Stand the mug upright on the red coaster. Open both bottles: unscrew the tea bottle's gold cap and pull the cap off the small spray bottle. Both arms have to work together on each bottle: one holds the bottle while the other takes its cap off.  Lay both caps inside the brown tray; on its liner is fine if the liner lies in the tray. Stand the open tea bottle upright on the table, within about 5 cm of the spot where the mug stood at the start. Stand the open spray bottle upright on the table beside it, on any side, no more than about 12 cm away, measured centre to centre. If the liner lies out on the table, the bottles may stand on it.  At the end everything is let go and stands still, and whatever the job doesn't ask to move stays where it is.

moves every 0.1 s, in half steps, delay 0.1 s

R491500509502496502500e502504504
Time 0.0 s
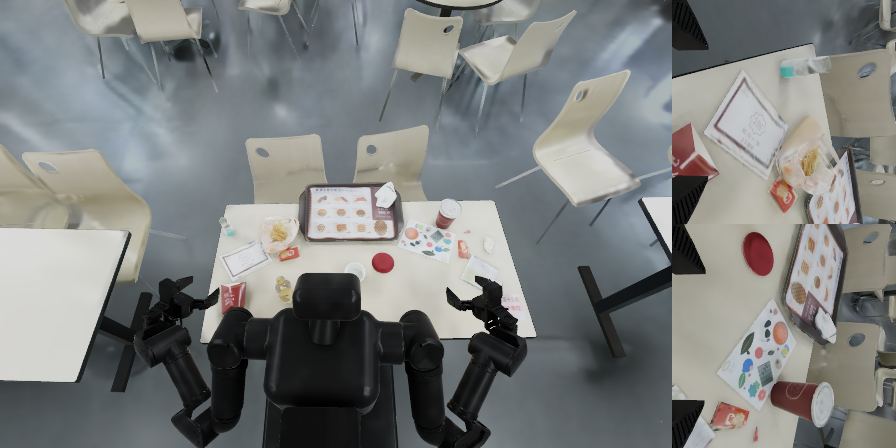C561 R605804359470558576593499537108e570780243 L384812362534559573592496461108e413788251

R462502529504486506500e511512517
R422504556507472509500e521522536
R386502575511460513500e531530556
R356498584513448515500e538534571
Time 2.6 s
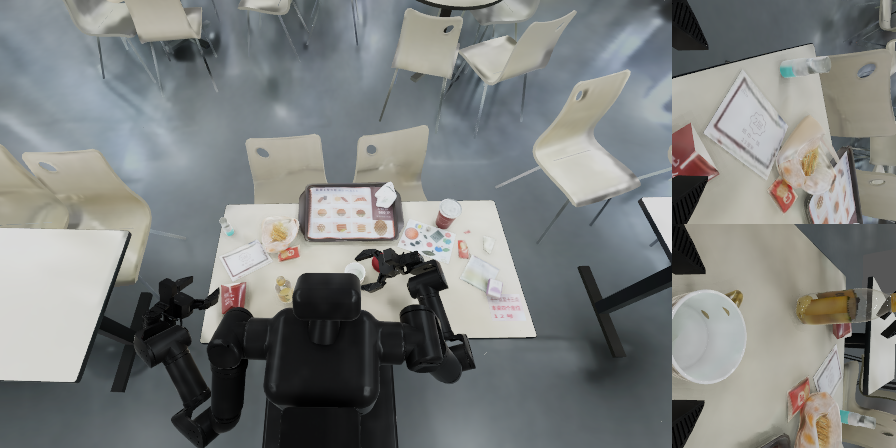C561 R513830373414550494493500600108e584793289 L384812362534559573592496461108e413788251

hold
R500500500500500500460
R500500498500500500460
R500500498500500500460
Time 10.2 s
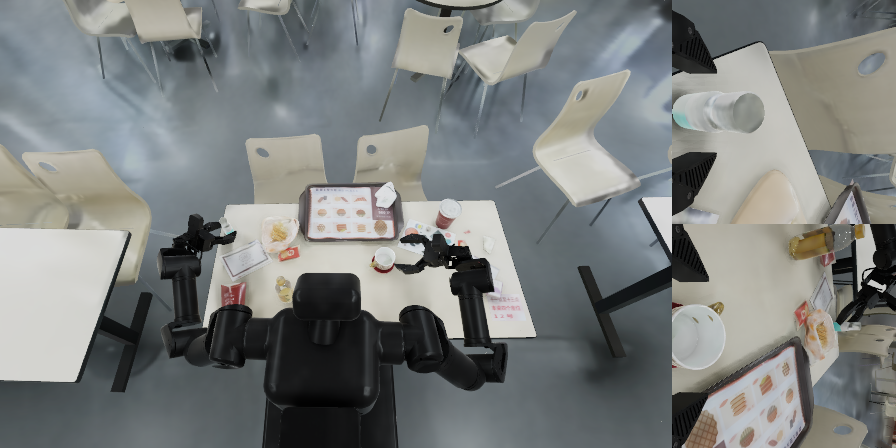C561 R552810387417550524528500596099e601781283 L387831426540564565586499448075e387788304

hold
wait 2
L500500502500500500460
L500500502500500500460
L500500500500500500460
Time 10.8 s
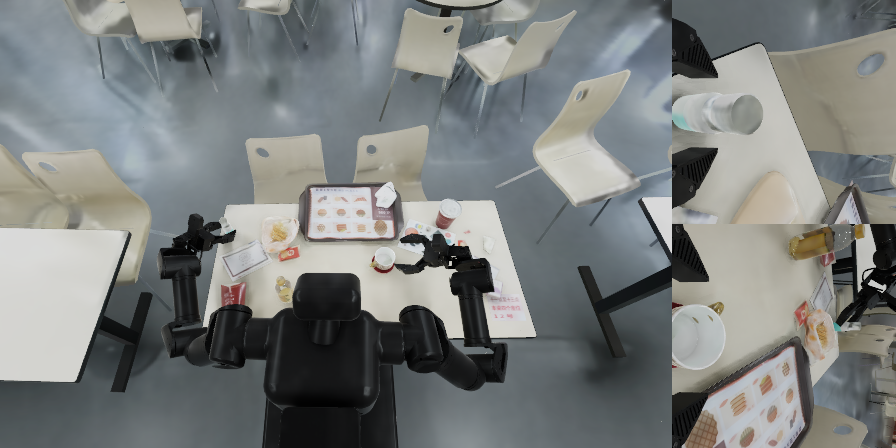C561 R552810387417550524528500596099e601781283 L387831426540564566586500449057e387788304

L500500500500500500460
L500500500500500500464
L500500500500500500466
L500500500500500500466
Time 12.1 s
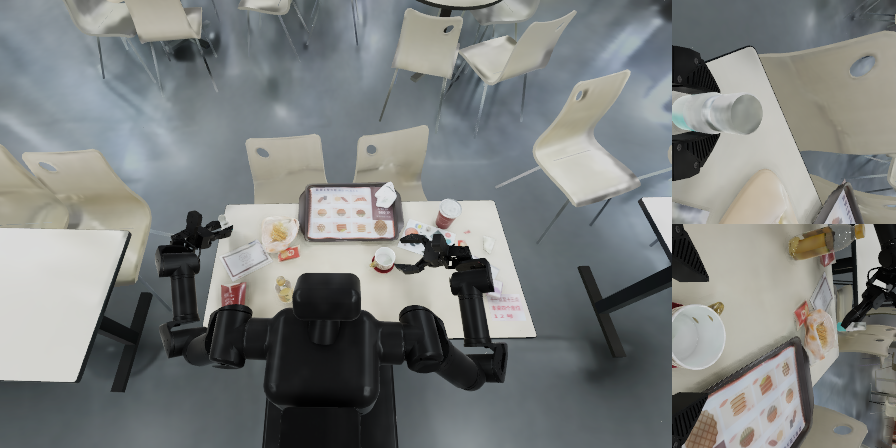C561 R552810387417550524528500596099e601781283 L387826427539564566586500449035e386787305

L525484506500508500490e497496508
L588442519504524496490e496490530
L663388527507546493490e497482556
L712354513508562495490e496472577
L727344482508568499490e495462585
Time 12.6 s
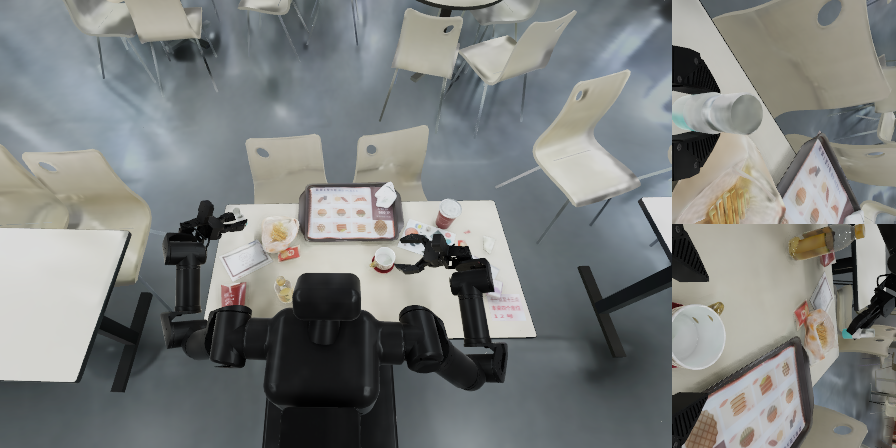C561 R552810387417550524528500596099e601781283 L411812429556562555572498430035e386785312

L712356445506568504490e494456579
L672384420501562508490e495456569
L622418422499550510490e496460554
L570452448500530506490e497472532
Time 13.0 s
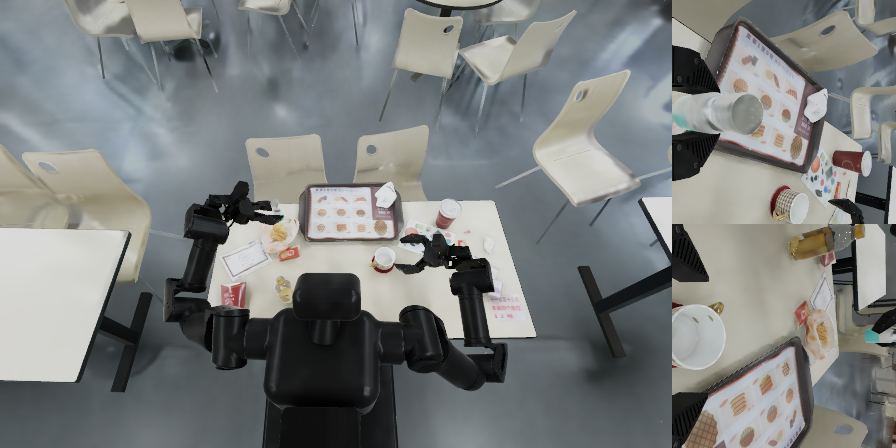C561 R552810387417550524528500596099e601781283 L450786416574563525533499406035e385777326

L526482478500512502490e497488512
L504496496
hold
hold
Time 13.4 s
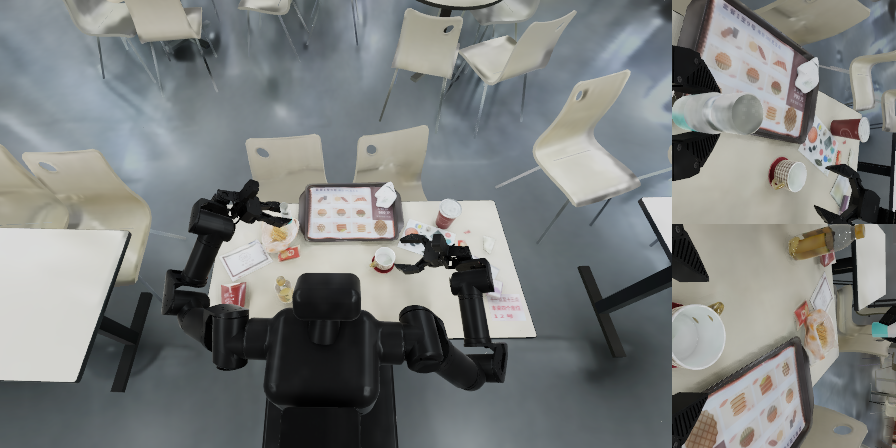C561 R552810387417550524528500596099e601781283 L456782412575564518524500403035e385774330

hold
L508506501e502500502
L532524503500504500490e513506509
L569550505498512498490e528512518
L602572502496516496490e540518527
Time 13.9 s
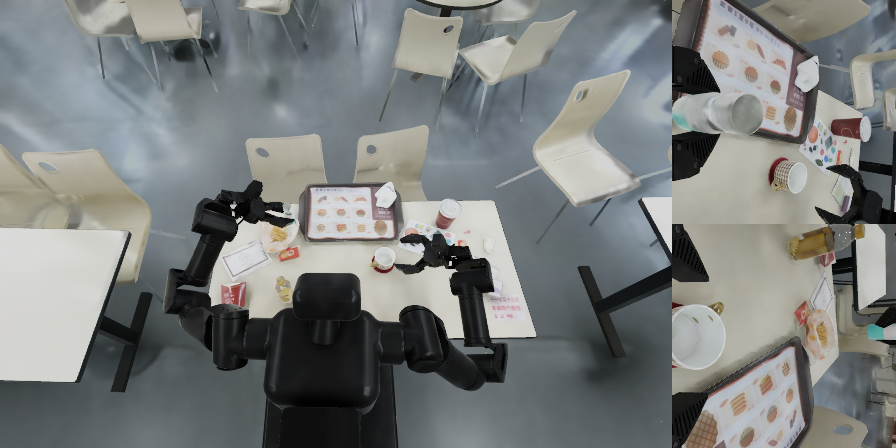C561 R552810387417550524528500596099e601781283 L461785413575564517522500402035e386775331

L626588494496520498490e551518532
L643596480496522498490e557518536
L654600468496524498490e563516535
L653600458498524500490e565512535
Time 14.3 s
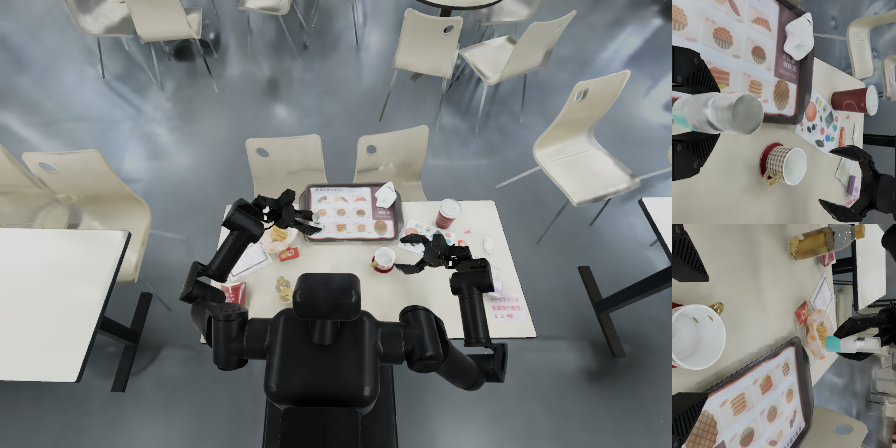C561 R552810387417550524528500596099e601781283 L487803411578563505508498400035e397778337

L642596448500524502490e563508533
L622588444502522504490e556506528
L598574448502518504490e548502522
L573554458502514502490e535500517
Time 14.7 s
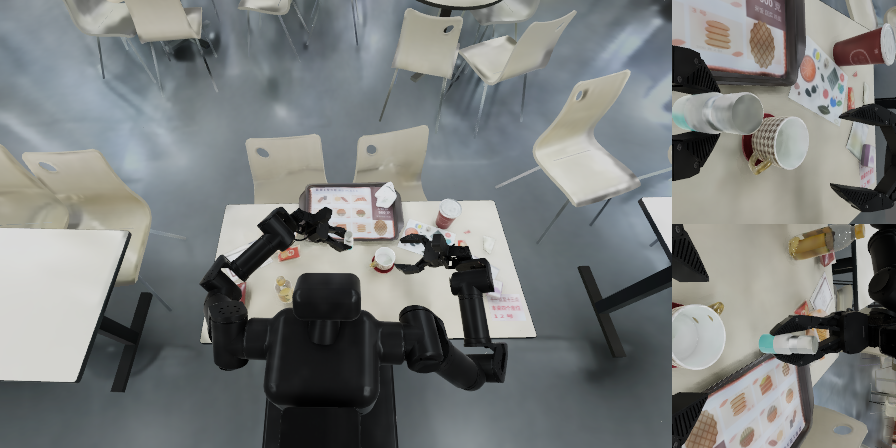C561 R552810387417550524528500596099e601781283 L515822401577563494493499400035e408780343

L540532475502508502490e521500510
L515512491e508500503
hold
hold
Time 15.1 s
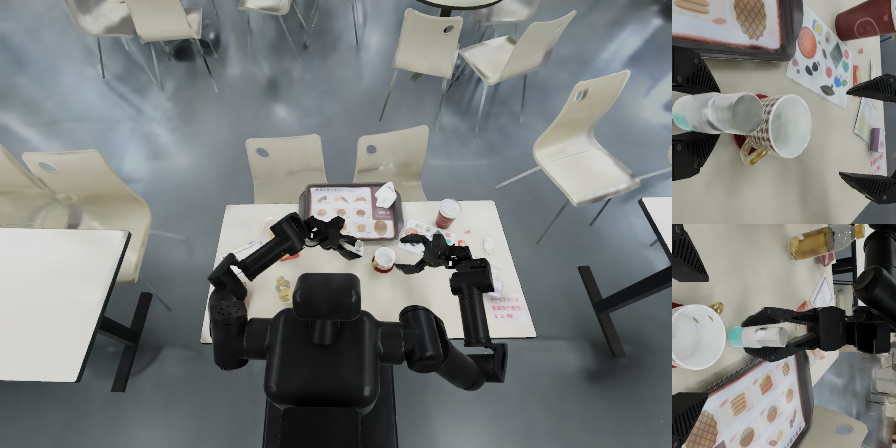C561 R552810387417550524528500596099e600781283 L523827396576564490487500401035e413780345

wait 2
R473496510500496506500e495508516
R412484533503490516500e480522548
R362470549508486523500e466532573
R377468540506486520500e469526565
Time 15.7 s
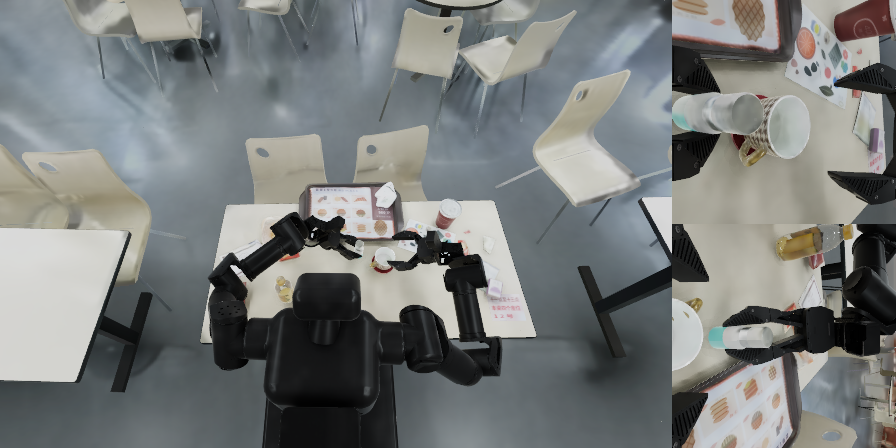C561 R541808392412543521524501597099e599783288 L523827397576564490488500401035e413780345

R441482519503492510500e485512535
R487492509
R498498502
R496496502
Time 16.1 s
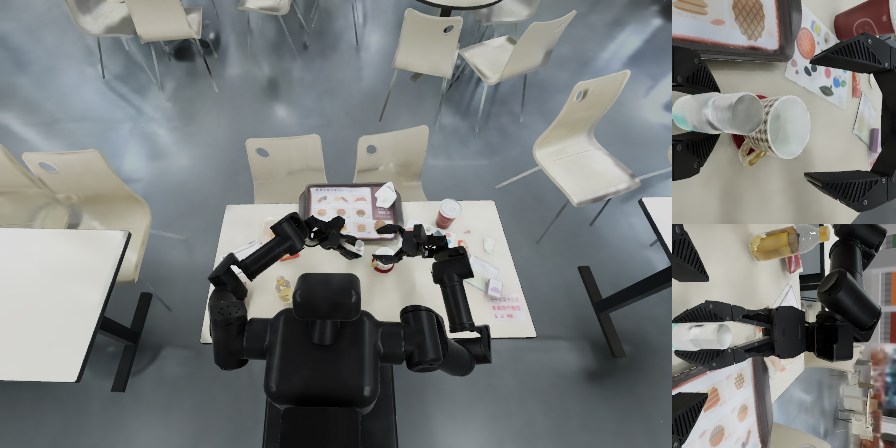C561 R530805395409537518519500598099e595786295 L523827397576564490488500401035e413780345

R496498502
hold
hold
hold
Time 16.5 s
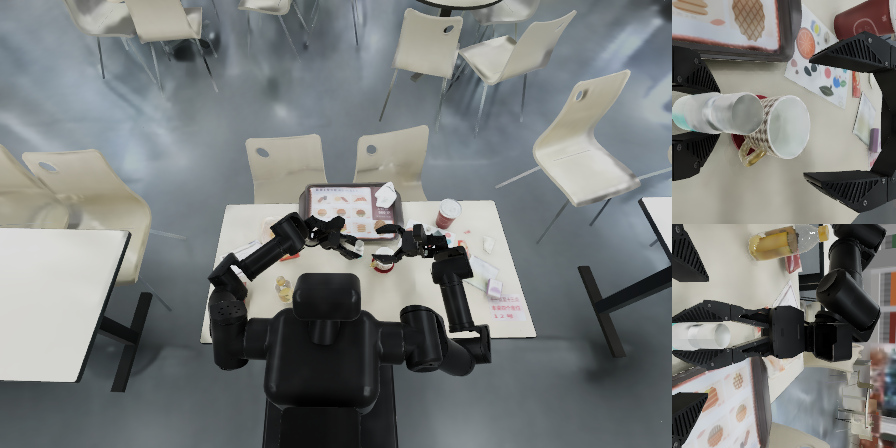C561 R530805395409537518519500598099e595786295 L523827397576564490487500401035e413780345

hold
R476510506e503498508
R433530511e502496520
R424536506e502496524
R458522497e501498514
R492506499
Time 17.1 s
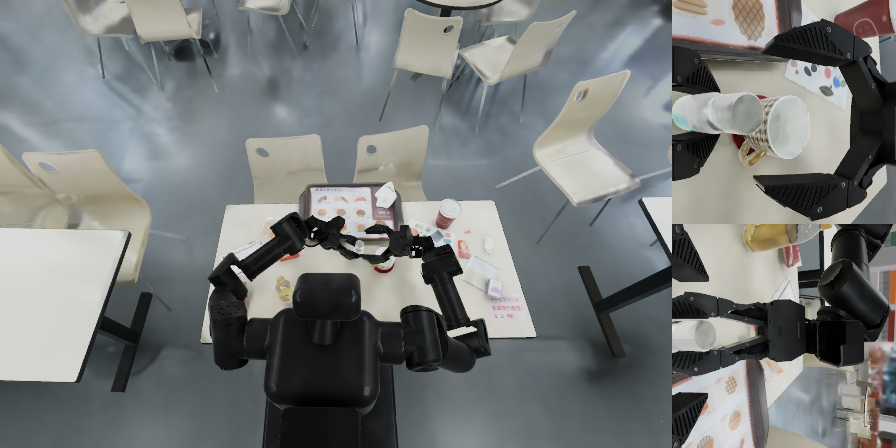C561 R519810397409537518520500598099e595786298 L523827397576564490487500401035e413780345

hold
hold
hold
R502500500500500498460
R502500500500500498460
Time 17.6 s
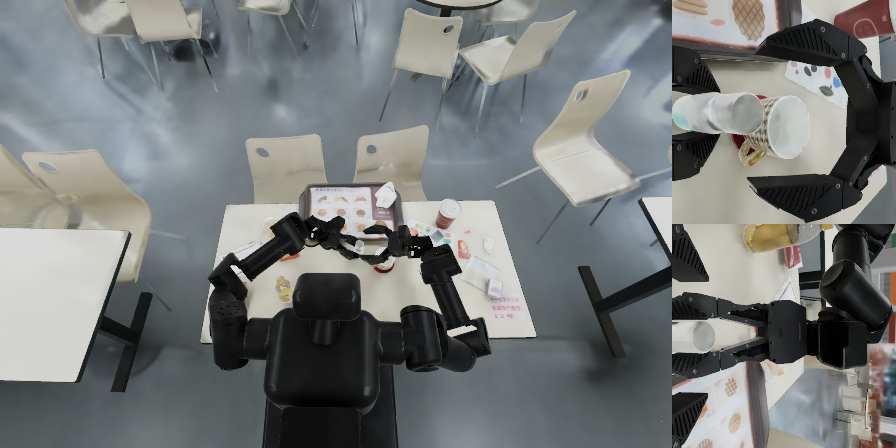C561 R518810397409537518519500598096e596785298 L523827397576564490487500401035e413780345

R500500500500500500460
R500500500500500500460
R500500500500500500460
R500500500500500500460
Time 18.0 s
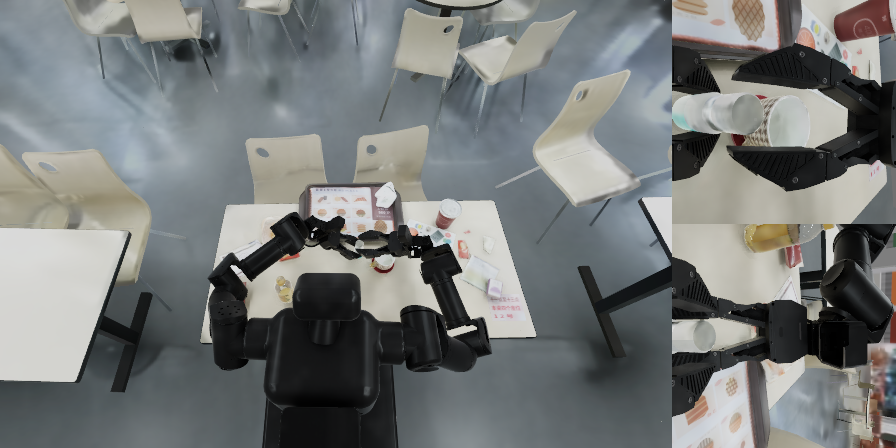C561 R518810397409537518519500598043e596785298 L523827397576564490487500401035e413780345

R500500500500500500464
R500500500500500500472
R500500500500500500472
R500500500500500500472
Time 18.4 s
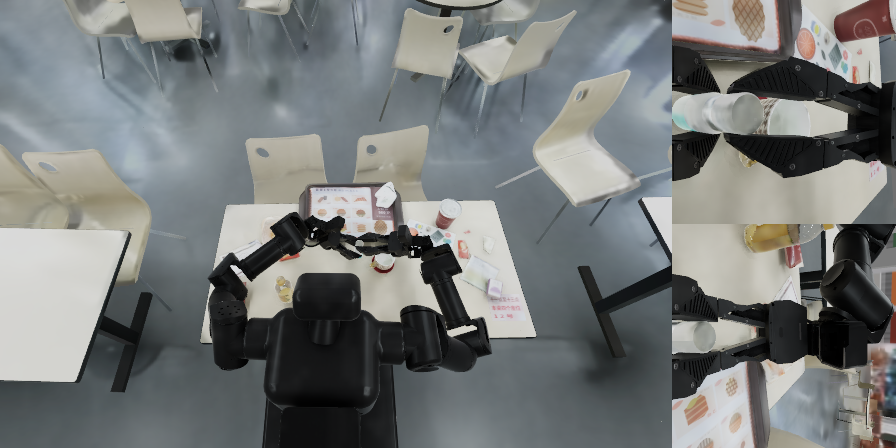C561 R518810397409537518519500598030e596785298 L523827397576564491488500401035e413780345

R500492500
R500484500
R500472500
R498462500
R496448500 L496506500
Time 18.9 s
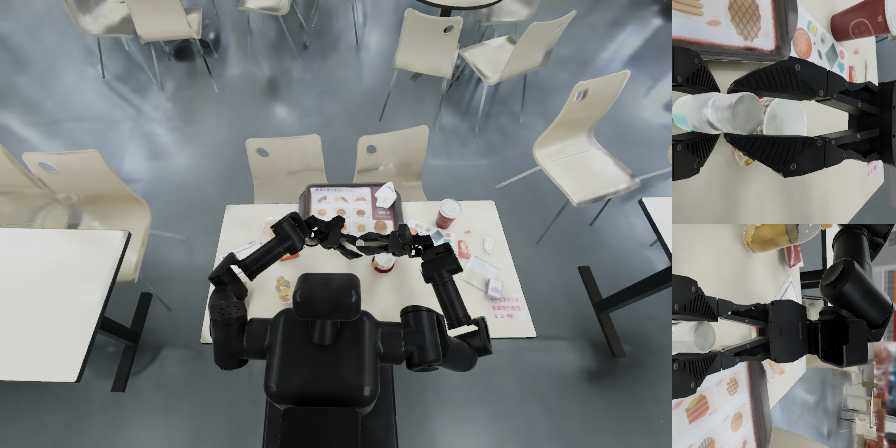C561 R519809397410539518520501598030e597784299 L524826397577563490487500401035e413780345

R494438500 L494512500
R492408501506496504490 L490518501
R490378499506496505490 L488526499498498506490
R498428500 L494514498
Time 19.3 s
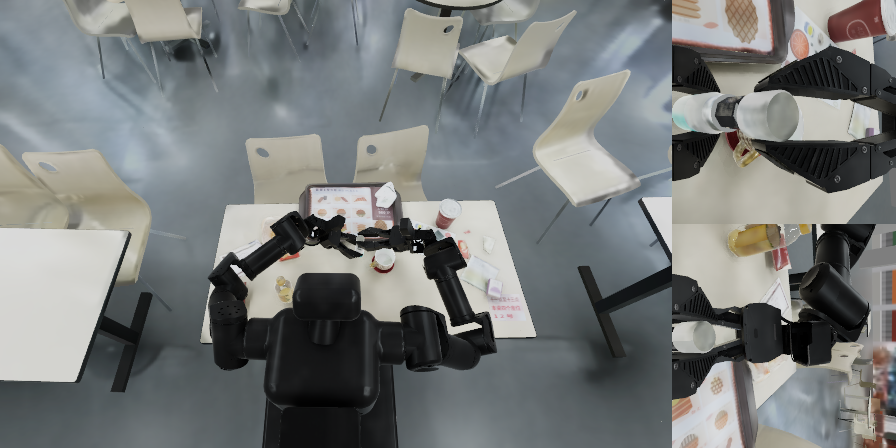C561 R518796397409538517519502598030e599782300 L523826397576564491487501401035e413780345

R504480504
hold
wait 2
R503510518500506500490e494506502
R513534565500524500490e474520506
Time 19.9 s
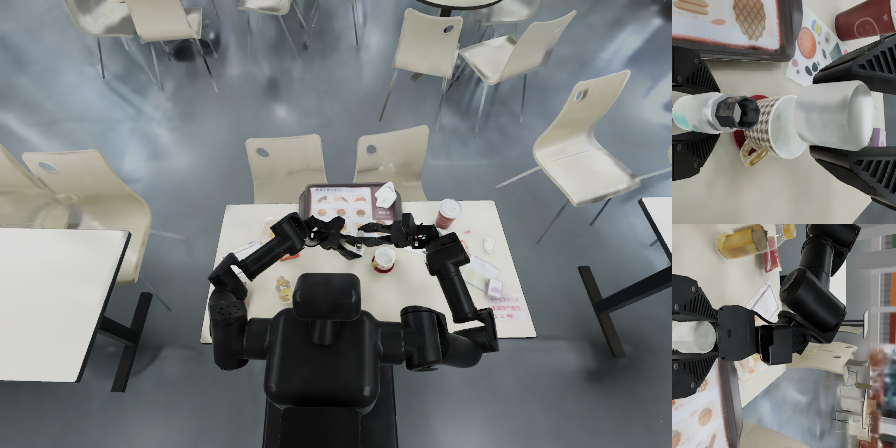C561 R518790398409537519520500598030e599782302 L523828397576564490487500401035e413780345

R525568614498544500490e449538512
R533598640496556498490e427548520
R533618640494560496490e414550525
R524626620491556493490e408544527
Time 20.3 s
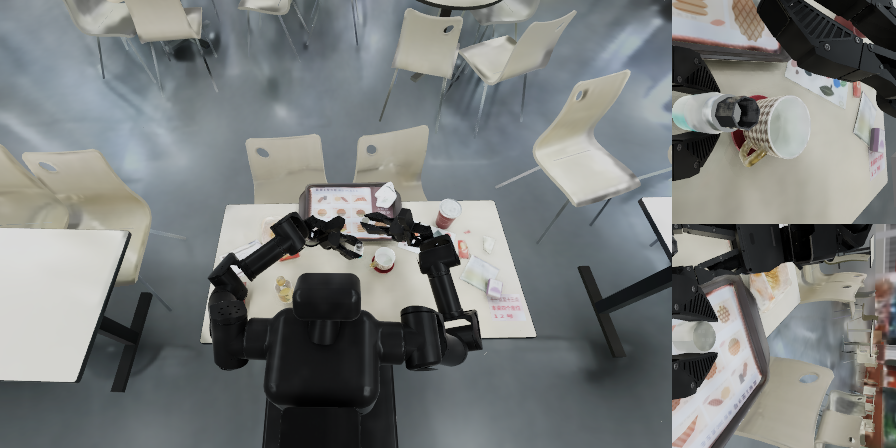C561 R526806423422540548553500585030e589789305 L523827397576564490487500401035e413780345

R511620591489548491490e410534527
R499596562491536493490e426524522
R493558533494520496490e453512516
R493522511498506498490e481504508
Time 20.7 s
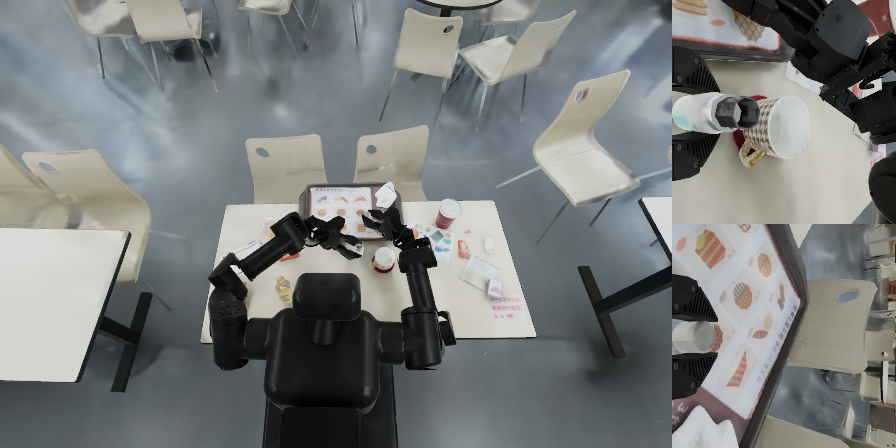C561 R529829440444548568577500564030e573795309 L523827397576564490487500401035e413780345

R498502504
hold
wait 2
R498502500 L500504500
R498504500 L500508500
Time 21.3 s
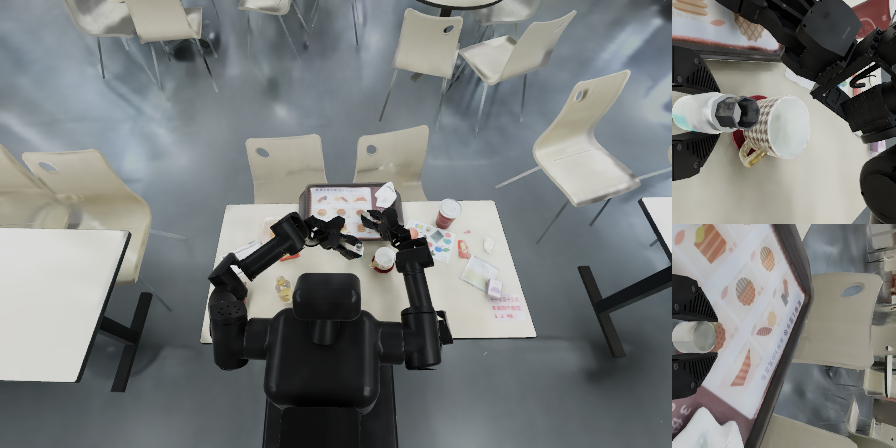C561 R529830441445548568578500563030e571796310 L523827397576564490487500401035e413780345

R500506500 L500510498
R500506500 L500512496
R500504500e516494505 L500514496
Re520492504 L500510496
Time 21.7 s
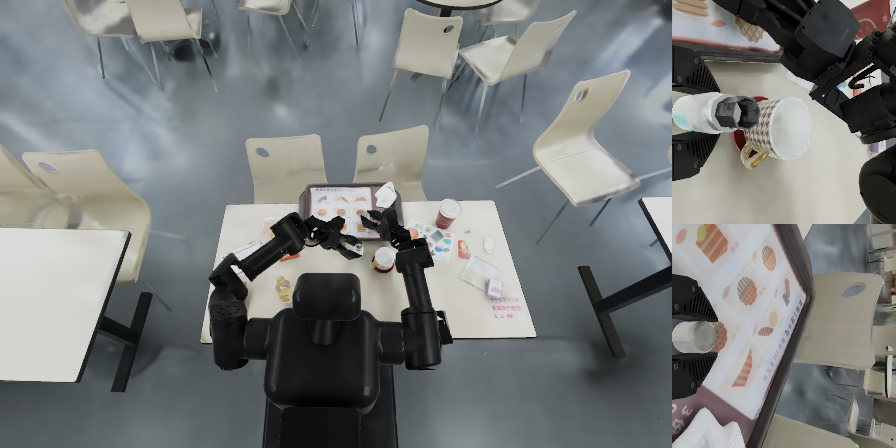C561 R529831441445548568578500563030e571796310 L523828397576564491487501401035e413781345

R502504500 L500510496
R500504500 L500512498
R500504500 L500514496
R500504500 L500512496
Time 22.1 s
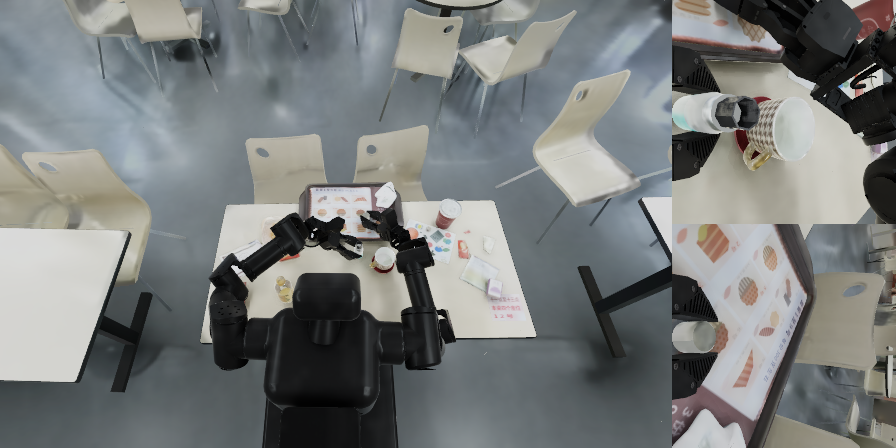C561 R529832441445548568578499563030e573795310 L523829397576564491487501401035e413781345

L500508496
L500506496
L500506496
L500506496
L500506496
L500504498
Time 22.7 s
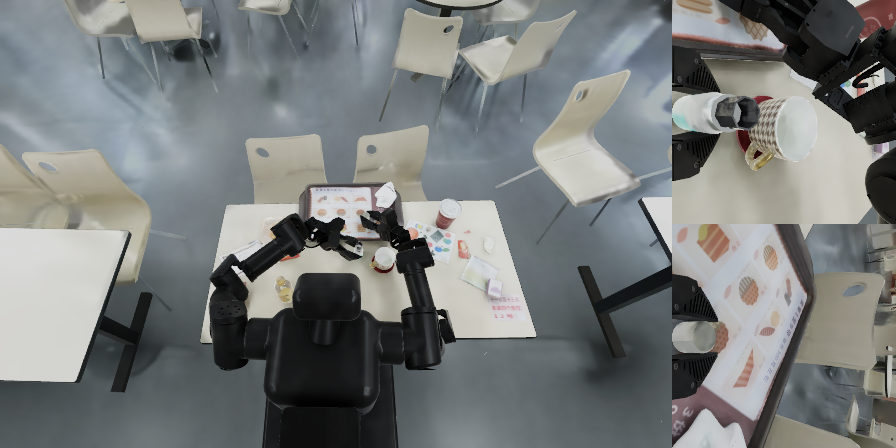C561 R529832441445548568578499563030e573795310 L523830397576564490487501401035e414781345

hold
R502500498498500500534 L500500500500500500540
R502498498498500500534 L500498500500500500540
R507484491500500500529 L498482500500500500540
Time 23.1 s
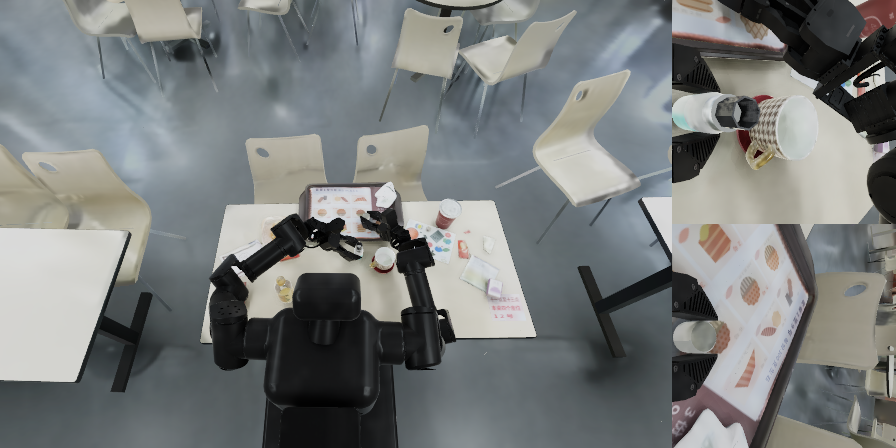C561 R529832441445549568578500563041e574795310 L523831397576564490487500401047e413781345

R513470483500500502512 L496466500500500500540
R529454468 L490422505500500500527
R539440457 L486390505500500500516
R542432454 L487372509504500498506
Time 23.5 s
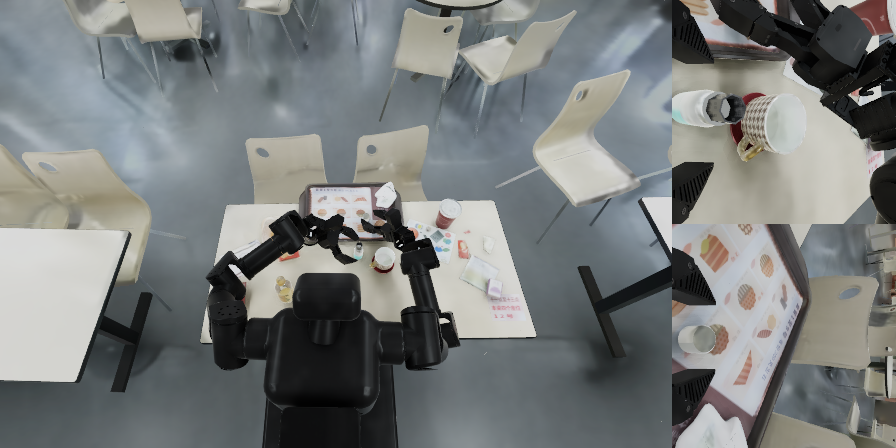C561 R532825436445549568578501563062e577794306 L521821396575565489487499401093e411779346

R540432453 L487376507
R526460472e528490478 L490426505
R511486491e515494491 L498472504
R502502498
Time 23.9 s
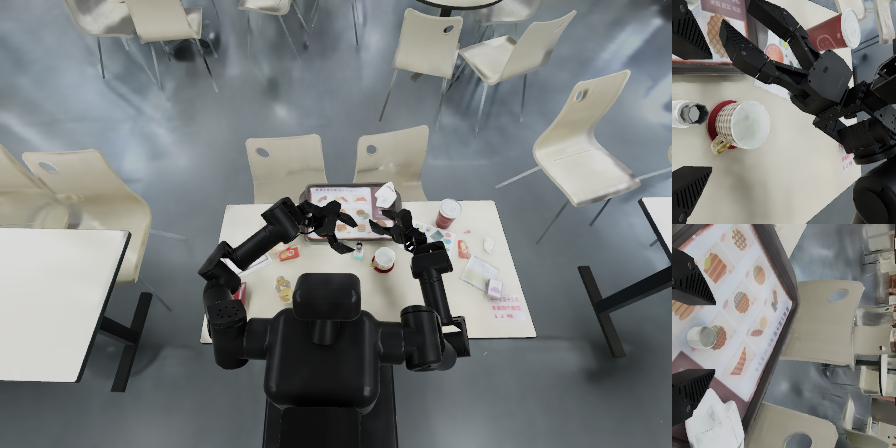C561 R538814430445548568578500563062e583793301 L519803398576564491487501401096e408773350

hold
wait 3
L502494496500500498500e500502498
L505484490498502494500e501510492
L510472479497502486500e505522484
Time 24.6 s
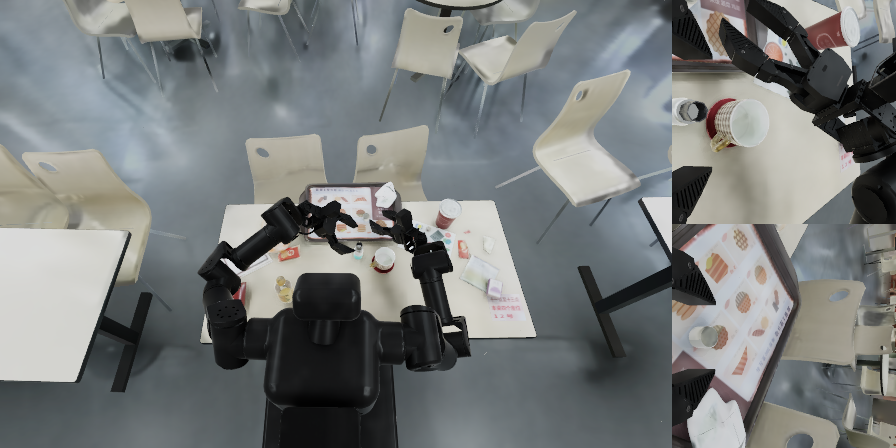C561 R538815430445548568578501563062e583793301 L520802396577564490487500401096e408774349

L516458473498502480500e506534473
L513446465496504476500e509542465
L505434465496502470500e510548455
L491430469497500468500e509554443
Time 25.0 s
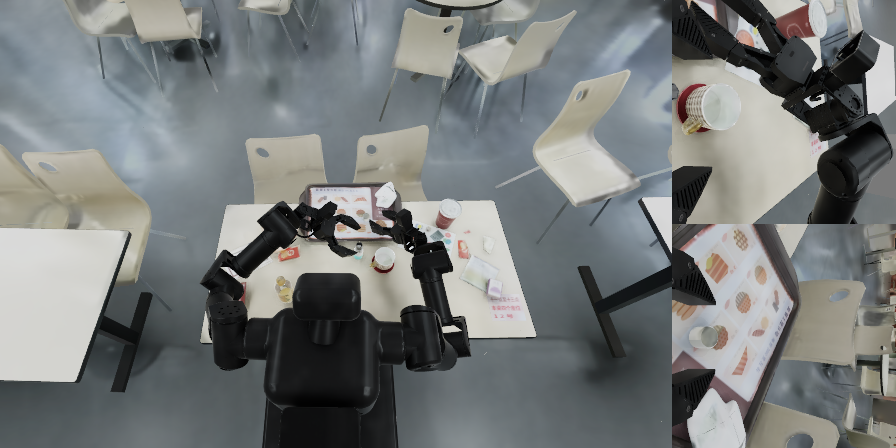C561 R538815429445548568578501563062e583793301 L522792390585551486484499401096e409780343

L474432472499496468500e509558433
L456432479499492466500e508558421
L435442485499488468500e509556411
L415456489500482474500e508552401
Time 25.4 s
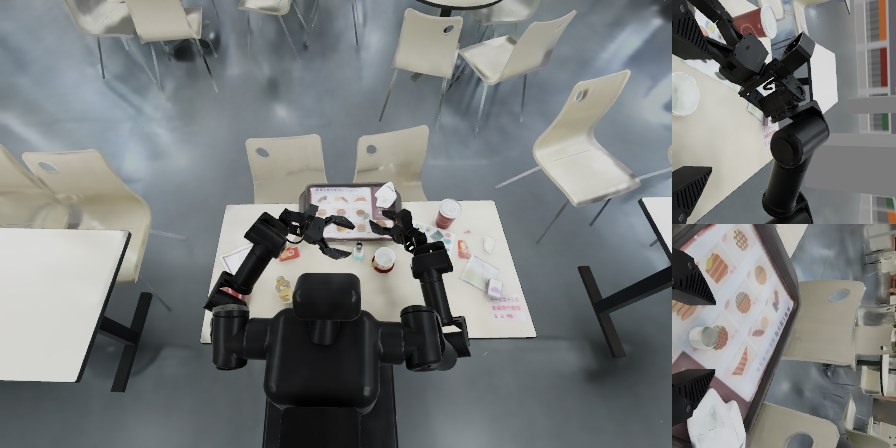C561 R538815429445548568578501563062e583793301 L516778384595530488487502401096e411792329

L397472488500476478500e505546391
L384488485501472484500e504538381
L376506480499470490500e504528377
L371518472498470498500e504516377
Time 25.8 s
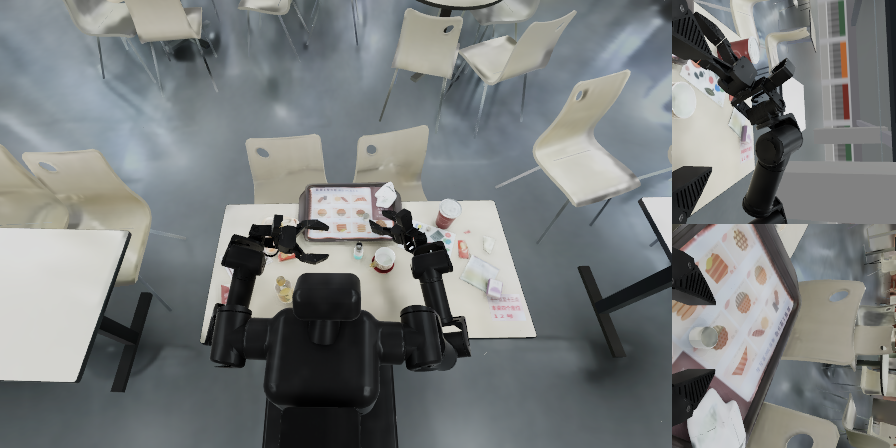C561 R538815429445548568578501563062e583793301 L494773380599517503503503400096e413800307

L373532462496470506500e504506377
L378538452497470512500e504494377
L385542445493470517500e504486379
L395542438492474521500e505478389
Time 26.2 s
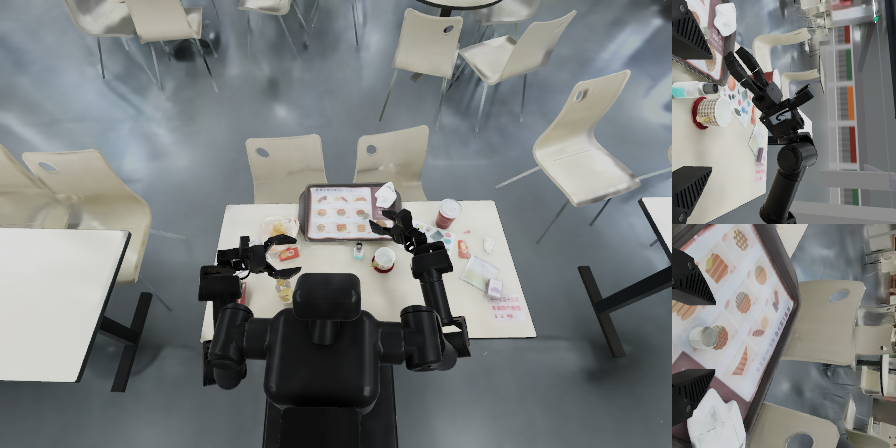C561 R538815429445548568578501563062e583793301 L469779372595522522523502403096e413801283

L407538435492478525500e504472401
L421534438490482525500e503468413
L435528443490484523500e502468428
L448522452491488519500e505472439
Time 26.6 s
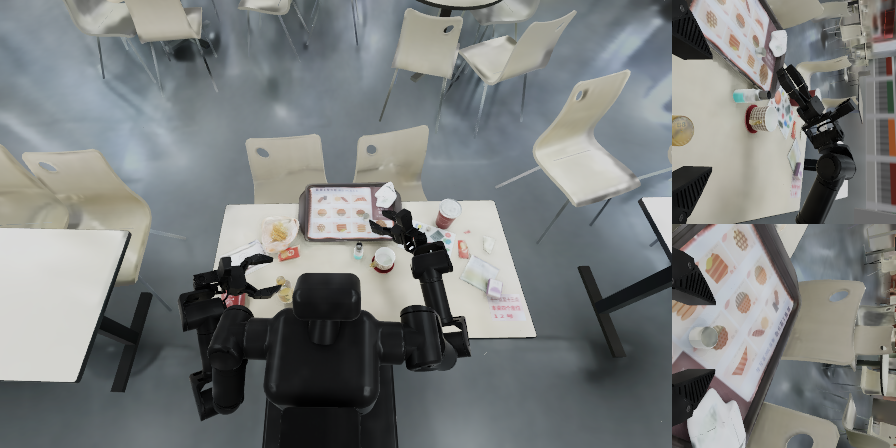C561 R538815429445548568578501563062e583793301 L452786359586538533536500407096e414796264

L463516463493492515500e503478458
L476510480497494510500e502486476
L489506493e501494490
L496502498
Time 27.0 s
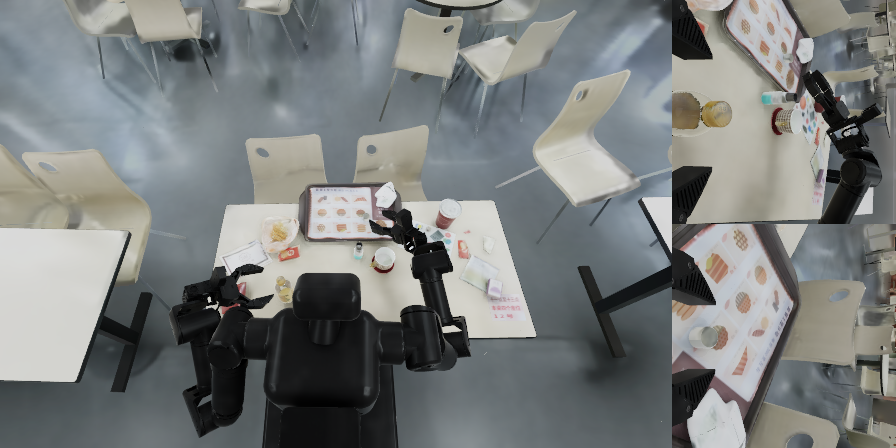C561 R538815429445548568578501563062e583793301 L445789352581547536540500409096e415792256

hold
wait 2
L500518506e500498498
L508558521e501494490
L522602526e503490484
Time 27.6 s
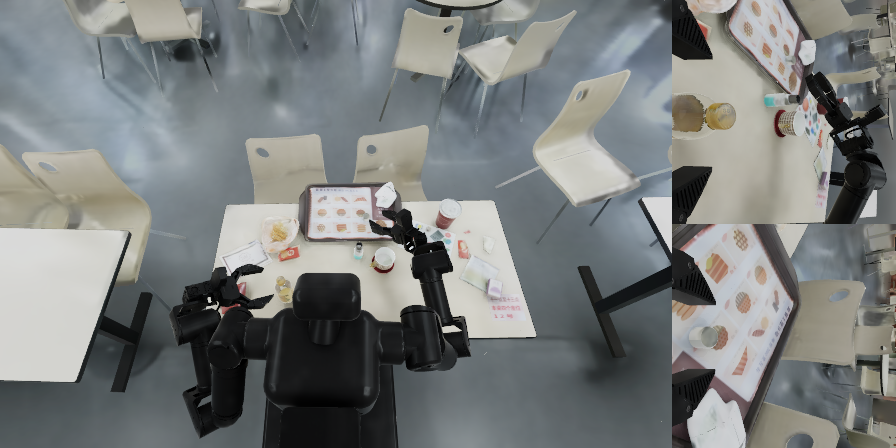C561 R538815429445548568578501563062e583793301 L445792354580547537541502409096e415791255

L541630515e504486478
L554626498496502496500e504486476
L545588486496504496500e503490484
L521538488e502496494
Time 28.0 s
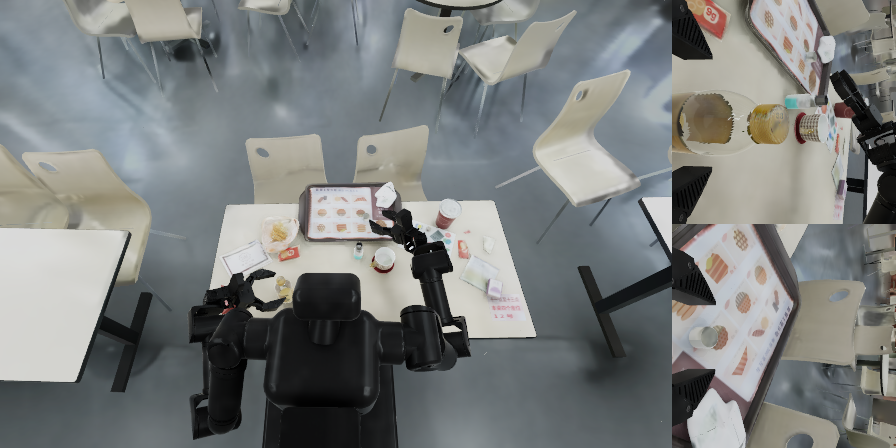C561 R538815429445548568578501563062e583793301 L453815357580547537541501409096e416789251

L506510498
hold
hold
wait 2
L500500500500500500460
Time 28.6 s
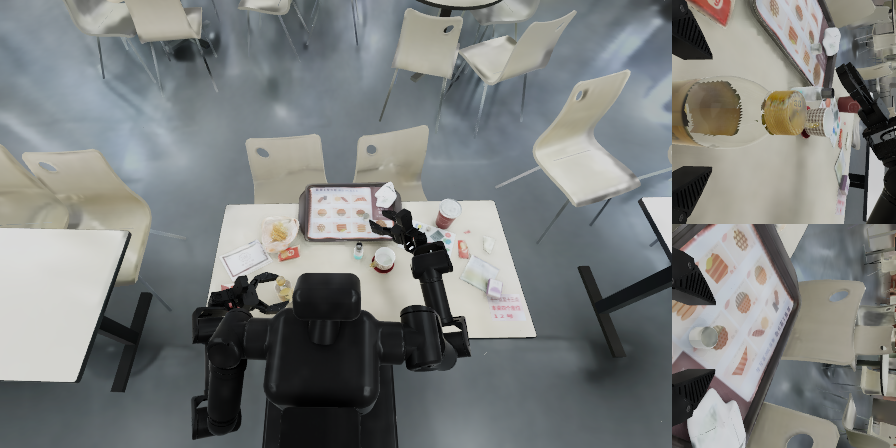C561 R538815429445548568578501563062e583793301 L455818356581547536540500408096e416789250

L500500500500500500460
L500500500500500500460
L500500500500500500460
L500500500500500500460
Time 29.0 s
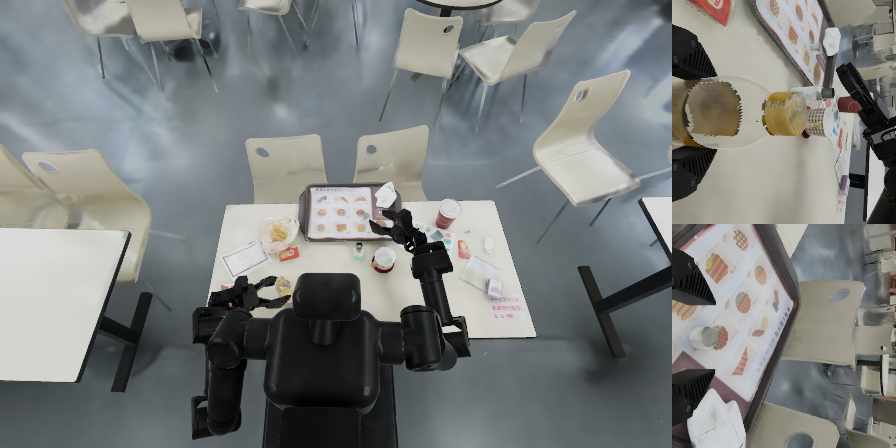C561 R538815429445548568578501563062e583793301 L455818356581547536540500408058e416789251

L500500500500500500460
L500500500500500500460
L500500500498500500460
hold
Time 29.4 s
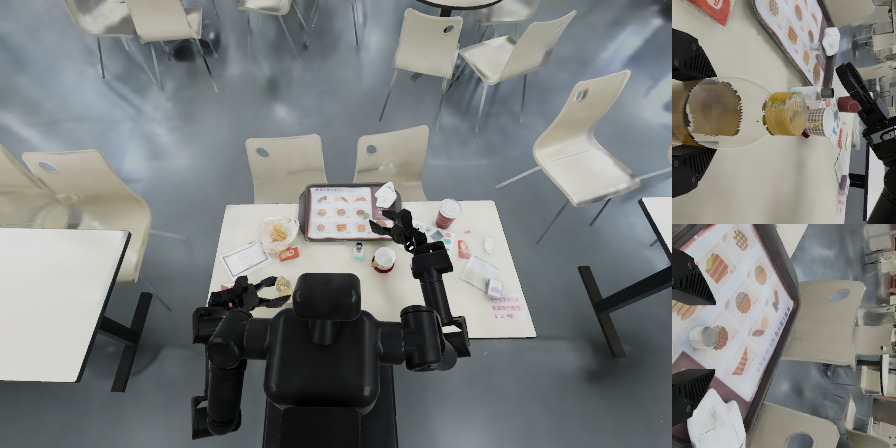C561 R538815429445548568578501563062e583793301 L455818356581547536540500408055e416789251

L500492500
L500484500
L498474500e459480491
L498470500e447474490
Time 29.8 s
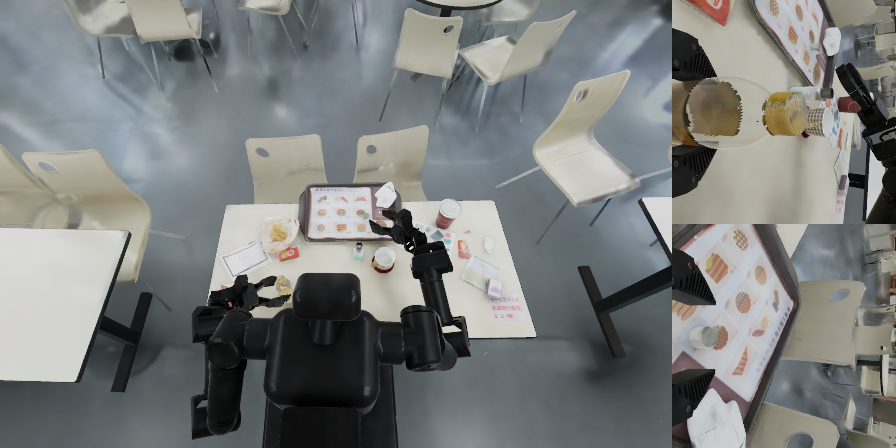C561 R538815429445548568578501563062e583793301 L455816356581547536541499409055e415788251

L500484494
L502492498
hold
hold
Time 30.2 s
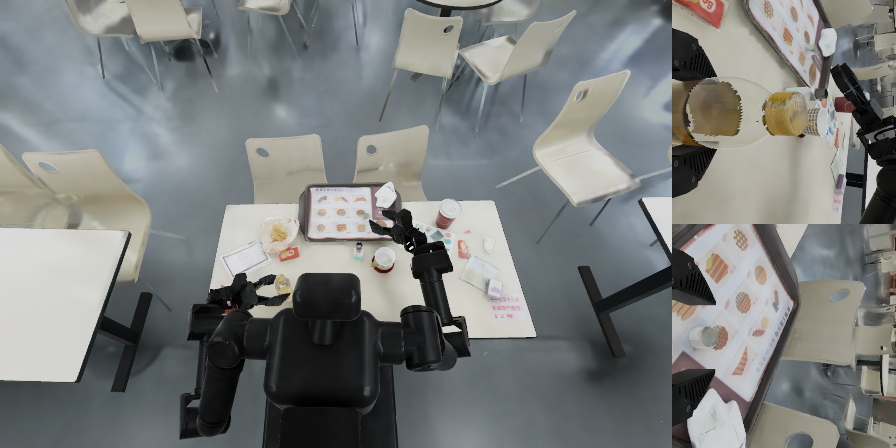C561 R538815429445548568578501563062e583793301 L454813356581547535540500408055e409786250

hold
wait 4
L506500504502498498490e504502500
L524502518502496496490e507508507
L549502534499494492490e508518521
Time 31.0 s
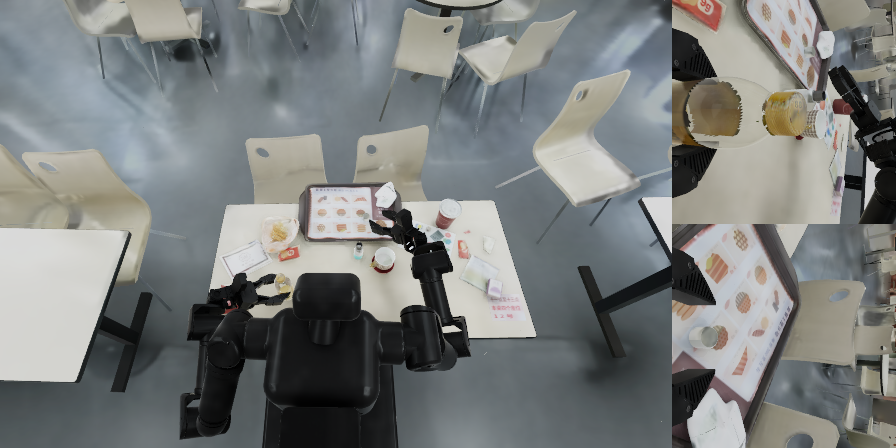C561 R538815429445548568578501563062e583793301 L455813357581546537541500409055e409786251

L572500550499492488490e511528535
L595498559499492488490e515534543
L611500559499492488490e518536551
L623496554499494490490e519536557
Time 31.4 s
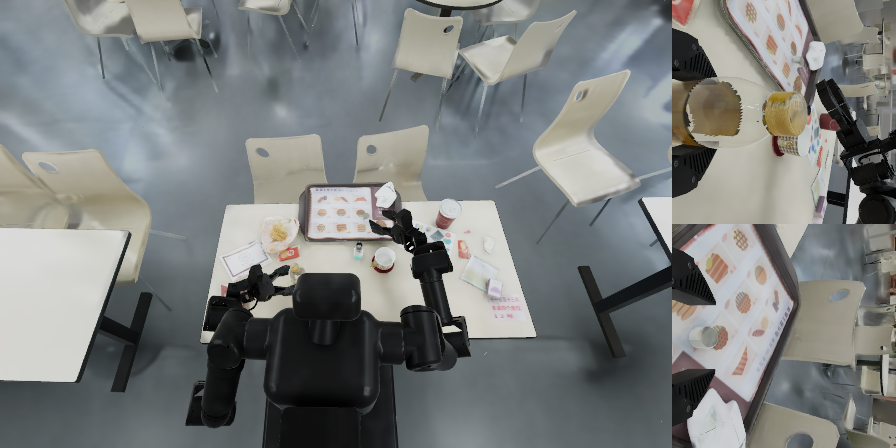C561 R538815429445548568578501563062e583793301 L470813368581541543548496413055e412791257

L630498544496494494490e519534561
L633496531498496498490e519532563
L632494515500500502490e519528561
L621498504500502506490e519524561
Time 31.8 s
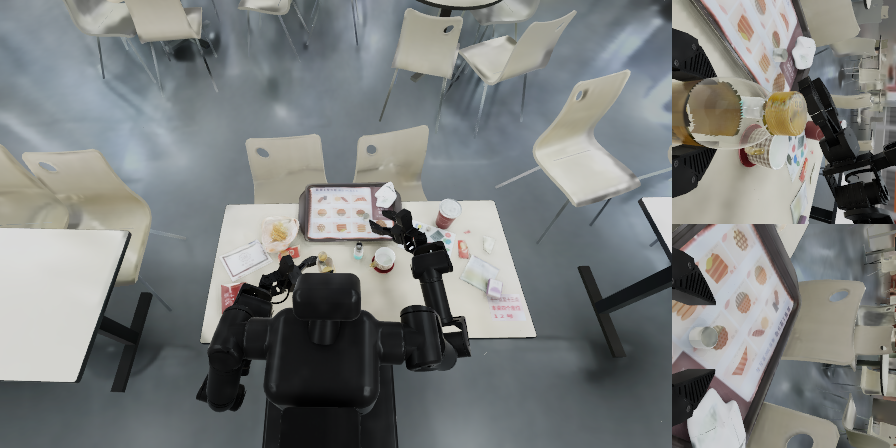C561 R538815429445548568578501563062e583793301 L495814377578540547554493416055e416798269

L608500495501502508490e517520557
L589500489503502510490e514514549
L571502486505502510490e511510539
L551502486505502508490e508508529
